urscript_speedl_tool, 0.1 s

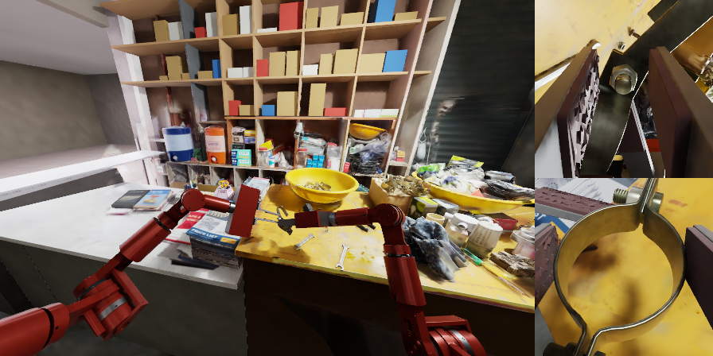R 70 364 515, -70 46 54, 71 40 58, 50. L 30 366 548, 84 43 32, 21 -81 54, 20. Base. Camera 458, 0 35 94, 100 0 0

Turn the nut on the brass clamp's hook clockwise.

speedl(in_tool([0.000, 0.000, 0.000, 0.00, 0.00, 0.00]), a=5) # right
rq_move(229) # right
speedl(in_tool([-0.006, -0.003, 0.022, 0.00, 0.00, 0.00]), a=5) # left
rq_move(203) # left
set_base([0.000, 0.000, 0.00])
